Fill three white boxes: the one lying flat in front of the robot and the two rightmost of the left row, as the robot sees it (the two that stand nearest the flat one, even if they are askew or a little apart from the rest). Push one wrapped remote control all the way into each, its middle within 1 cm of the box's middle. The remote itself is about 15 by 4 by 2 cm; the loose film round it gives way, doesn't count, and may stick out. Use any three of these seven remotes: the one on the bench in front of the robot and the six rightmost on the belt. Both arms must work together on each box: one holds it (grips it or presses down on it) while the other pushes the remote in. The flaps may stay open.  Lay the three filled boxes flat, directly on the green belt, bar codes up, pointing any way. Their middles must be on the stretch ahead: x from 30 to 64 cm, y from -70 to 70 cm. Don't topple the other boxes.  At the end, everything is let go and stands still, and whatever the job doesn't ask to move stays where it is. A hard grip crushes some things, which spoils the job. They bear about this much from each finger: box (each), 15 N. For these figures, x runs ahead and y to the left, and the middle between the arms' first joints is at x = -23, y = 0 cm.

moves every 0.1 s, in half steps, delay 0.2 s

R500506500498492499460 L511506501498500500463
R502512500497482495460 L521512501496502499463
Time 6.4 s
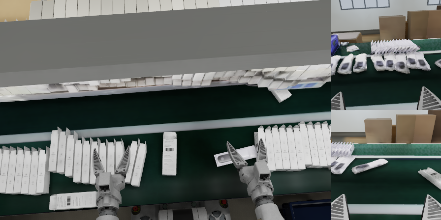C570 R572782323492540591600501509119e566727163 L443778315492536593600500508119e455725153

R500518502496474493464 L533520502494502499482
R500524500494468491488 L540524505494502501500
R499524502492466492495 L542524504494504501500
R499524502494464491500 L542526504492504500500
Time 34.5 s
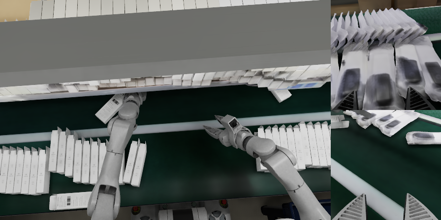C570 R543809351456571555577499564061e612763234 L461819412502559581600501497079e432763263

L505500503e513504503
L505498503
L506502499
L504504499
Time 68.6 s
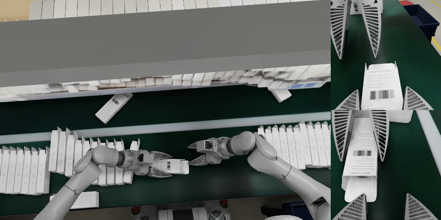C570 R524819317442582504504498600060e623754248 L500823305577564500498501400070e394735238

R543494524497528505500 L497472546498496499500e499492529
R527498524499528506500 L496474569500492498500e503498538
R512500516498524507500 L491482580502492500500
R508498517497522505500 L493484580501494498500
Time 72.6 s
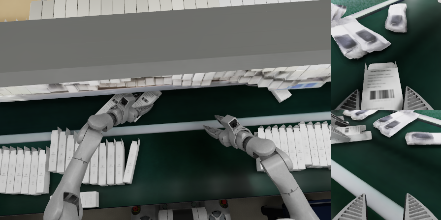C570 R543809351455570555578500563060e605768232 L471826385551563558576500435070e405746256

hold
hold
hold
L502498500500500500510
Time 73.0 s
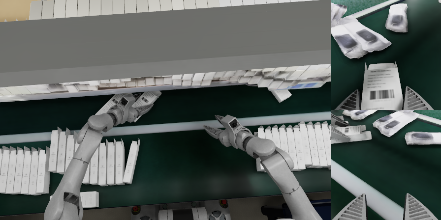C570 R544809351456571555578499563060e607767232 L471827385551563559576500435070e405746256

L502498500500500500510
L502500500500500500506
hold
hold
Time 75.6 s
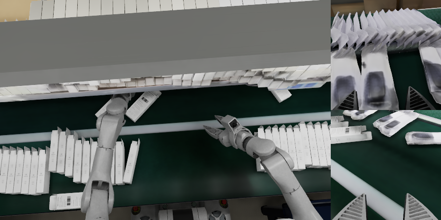C570 R543809351456571555578500563060e607767233 L448819416501560580600500500078e427759266

L491496515502494501500
L491496515502494500500
L492496510
L496494507
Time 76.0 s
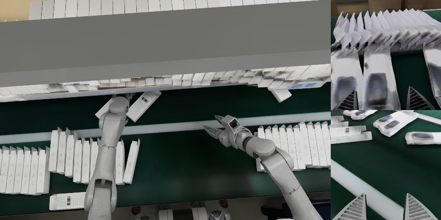C570 R543809351456571555578500563060e607767233 L447820418497559580600500504078e429759267

L497494505
L497494505
L497494505
L497494505
L497496503
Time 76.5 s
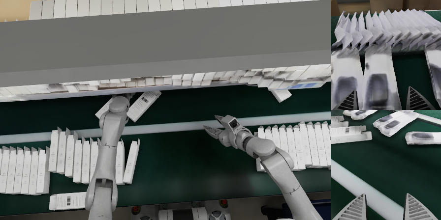C570 R543809351456571555578500563060e607767233 L447819418497559581600499504078e430759268

L499498502
hold
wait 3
L498500509500500502484
L498500515500500502484
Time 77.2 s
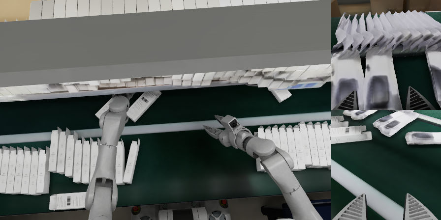C570 R543809351456571555578500563060e607767233 L446819419497559581600500504078e430759269

L501498520500500500493
L501498520
L503498520
L503500520
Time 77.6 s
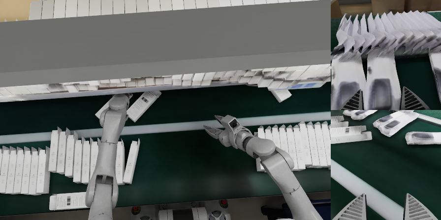C570 R543809351456571555578500563060e607767233 L445819422496559581600500505061e431757271

L501500522
L501498522
L501498520
L503498520
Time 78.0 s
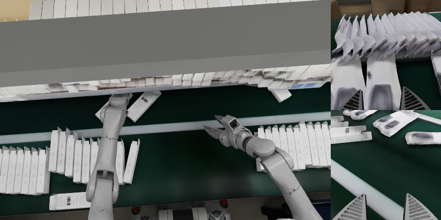C570 R543809351456571555578500563060e607767233 L445819426496559581600500505061e431755275

L502498518
L503506514
L502514510
L504518507
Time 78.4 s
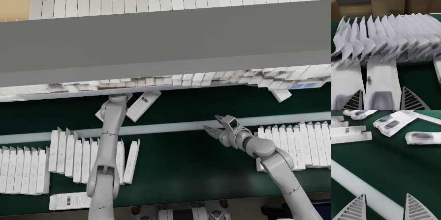C570 R543809351456571555578500563060e607767233 L444820429496559581600500505061e432753278

L504518507
L504516507
L503514505
L503512505
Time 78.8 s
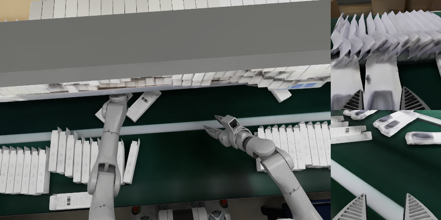C570 R543809351456571555578500563060e607767233 L444823431496559581600500505061e433752280

L503512505
L503510505
L503510505
L503510505
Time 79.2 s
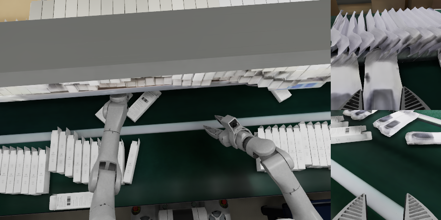C570 R543809351456571555578500563060e607767233 L444826432496559581600500505061e434750282

L503510505
L505506503
L504502499
hold
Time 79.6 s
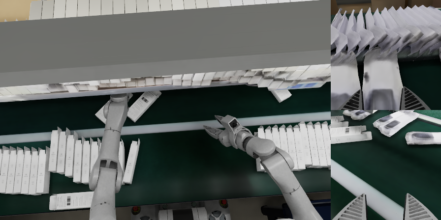C570 R543809351456571555578500563060e607767233 L444827433496559581600500505061e435750283

hold
L501504498
L501504498
L501504498
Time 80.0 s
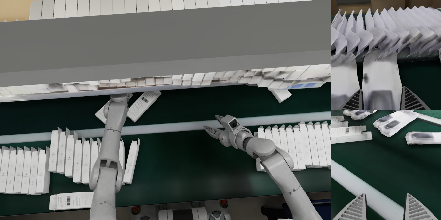C570 R543809351456571555578500563060e607767233 L445827433496558581600500505061e435749283

L501504498
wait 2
L500502498500500500479
L500502498500500500479
L500502500500500500491
L500500500500500500495
L500500500500500500495
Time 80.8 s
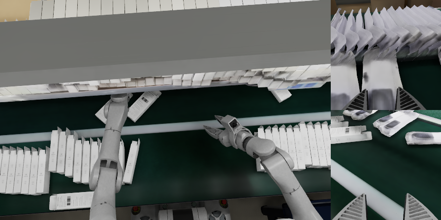C570 R543809351456571555578500563060e607767233 L445827433496559581600500505045e434750282

L500500500500500500495
L500500500500500500505
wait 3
L501476485
L502452473
L527446458
L555450447
L571470454
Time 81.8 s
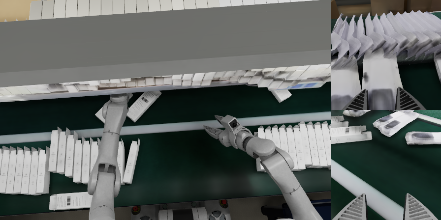C570 R543809351456571555578500563060e607767233 L446819428495558581600501505045e434754278

L574488465
L575494471
L549494482
L546498478500502498500
